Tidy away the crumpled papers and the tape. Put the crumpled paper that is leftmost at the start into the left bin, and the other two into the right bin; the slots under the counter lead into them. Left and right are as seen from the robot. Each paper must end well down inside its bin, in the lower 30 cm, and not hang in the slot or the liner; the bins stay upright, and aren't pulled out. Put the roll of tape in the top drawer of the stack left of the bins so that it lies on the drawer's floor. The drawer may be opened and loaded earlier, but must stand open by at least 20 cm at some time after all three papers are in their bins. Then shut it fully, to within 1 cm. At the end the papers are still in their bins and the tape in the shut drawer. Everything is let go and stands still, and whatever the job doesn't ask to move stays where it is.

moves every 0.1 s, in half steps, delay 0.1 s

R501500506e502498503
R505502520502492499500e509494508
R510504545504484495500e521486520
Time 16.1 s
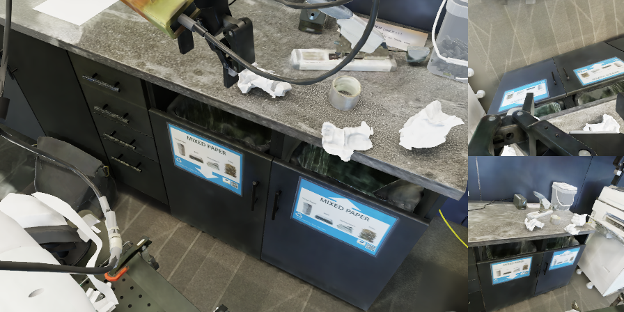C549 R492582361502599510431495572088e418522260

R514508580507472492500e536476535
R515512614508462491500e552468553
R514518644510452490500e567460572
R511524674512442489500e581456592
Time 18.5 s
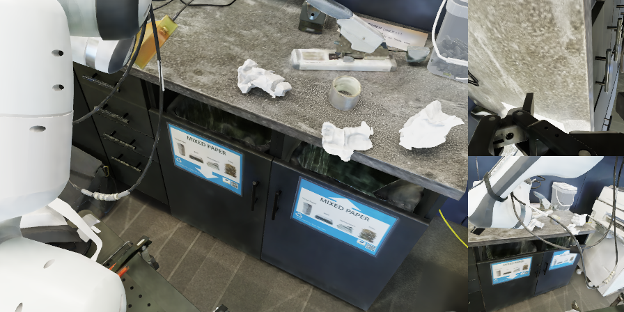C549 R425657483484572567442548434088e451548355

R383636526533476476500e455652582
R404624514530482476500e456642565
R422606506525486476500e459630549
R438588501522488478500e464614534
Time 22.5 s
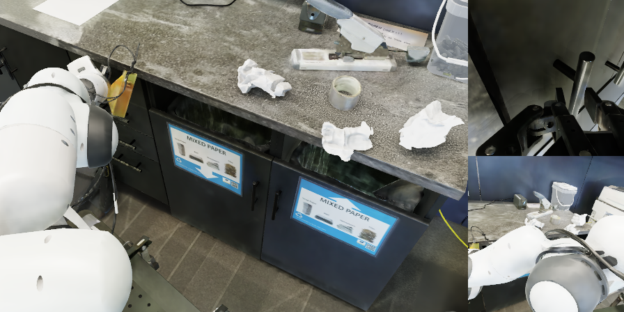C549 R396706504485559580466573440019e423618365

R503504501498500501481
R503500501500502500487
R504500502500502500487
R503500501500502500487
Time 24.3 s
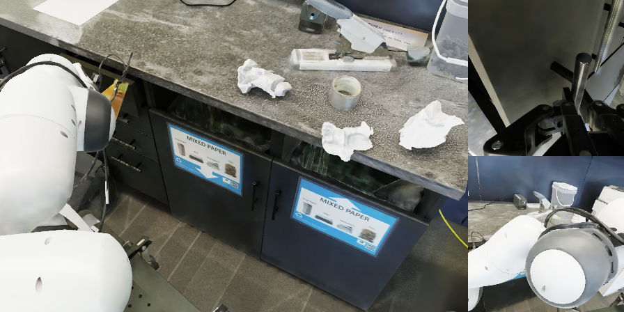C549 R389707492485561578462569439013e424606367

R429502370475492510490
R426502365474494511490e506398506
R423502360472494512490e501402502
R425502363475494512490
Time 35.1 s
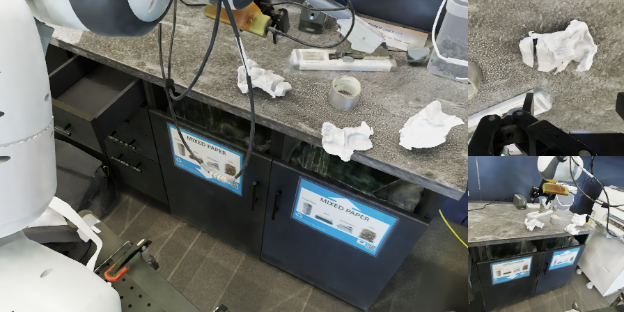C549 R516633459516593533417494556088e463532336

R510536525495550515500
R512536528495552515500
R510536529495552515500
R508536530494552517500
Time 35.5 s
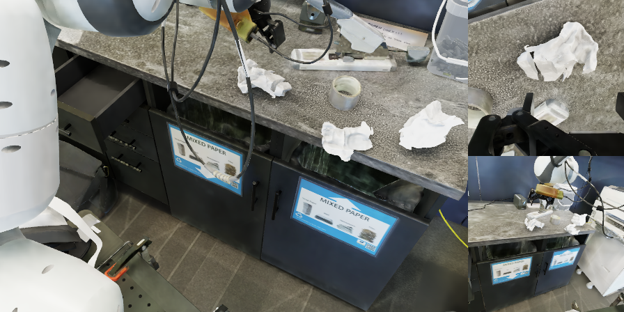C549 R517638460516595528434489575088e463535341

R506536531494552517500
R506534531494552517500
R505534532497552518500
R503536533497552518500
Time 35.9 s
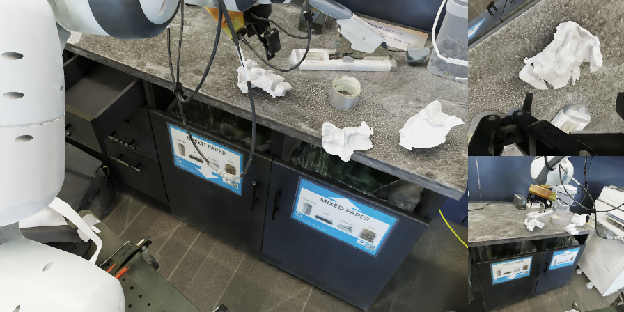C549 R518643462515596522457486589088e463539345

R500536532497552518500
R500536532497552518500
R499536531497552518500
R497538532495552519500
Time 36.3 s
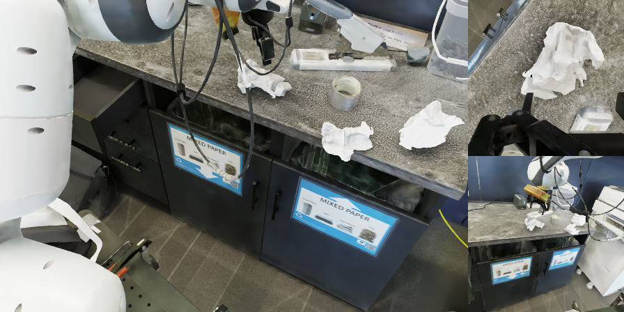C549 R519647464512597519483484597088e463544350

R497538532495552519500
R498544533497552518500
R497550534497550518500
R496568533497540515500
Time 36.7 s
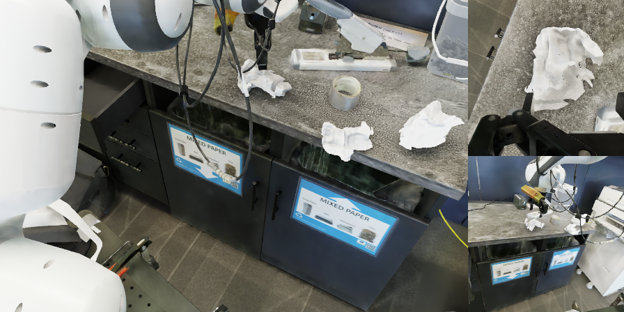C549 R520653466508599515510484598088e464551354

R495584531497530511500
R494572526498518508500
R494578526499510505500
R497580527499506503500
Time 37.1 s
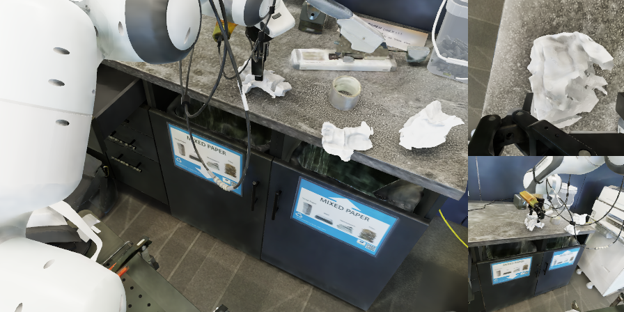C549 R520664467506599512522487597088e465558358

R499562526
R499564526
R499566526
R499548526
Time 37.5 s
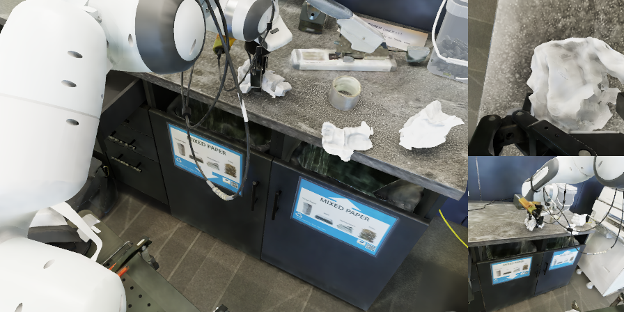C549 R520674468507599511523487597088e466563360

R498532524
R497516523502502503460
R496508521502502503460
R497508518502502503460
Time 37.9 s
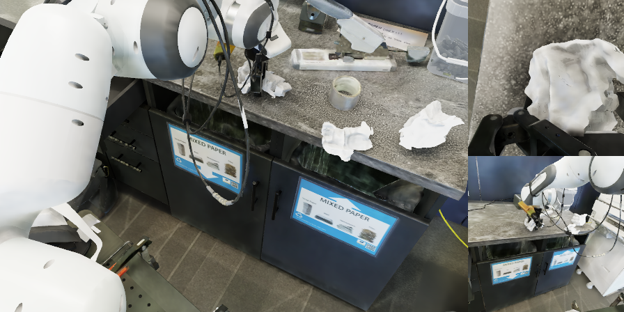C549 R520676469507599512523487597076e466566361

R495512515500502504460
R494518506500502504460
R492522498498500504460
R492526491495500503460
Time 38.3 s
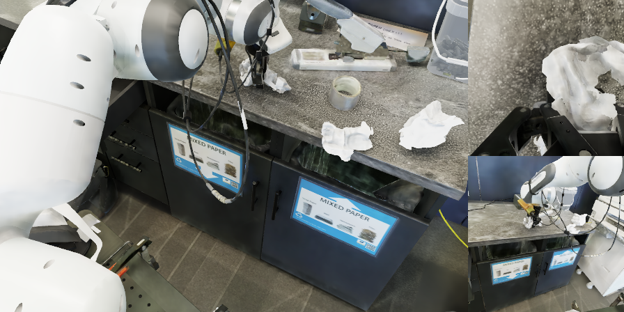C549 R521674472507599515524484596044e466567362

R491528489495498503460
R491528489495498503460
R491528489495498503460
R491528489495498503490
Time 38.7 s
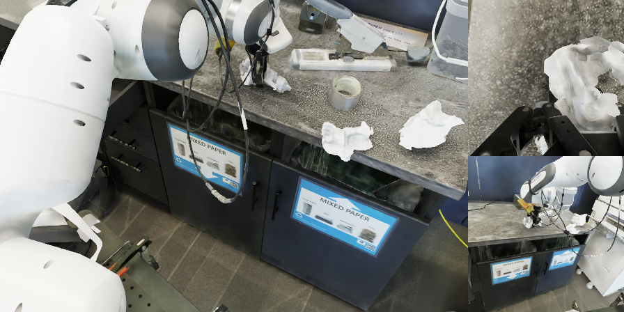C549 R521674472506599515524484596044e466567362

R491528489495498503490
R491528489495498503490
R491528489495498503490
R491500489495498503490
R491472489495498503490
R489442481495498503490
R485412474495498503490
R477388456
R467378436494498501490
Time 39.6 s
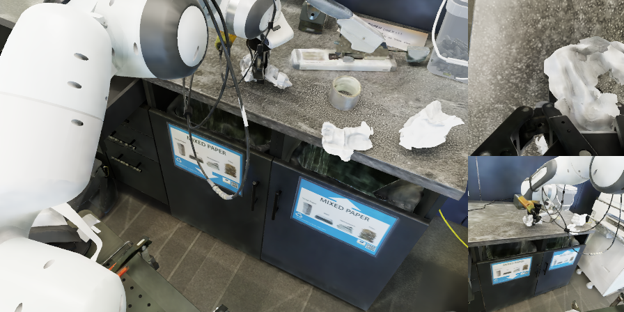C549 R521667472506599515524484596044e466562360

R458378416494498501490
R453380403492498502490
R459414413492496502490
R468446428492496502490
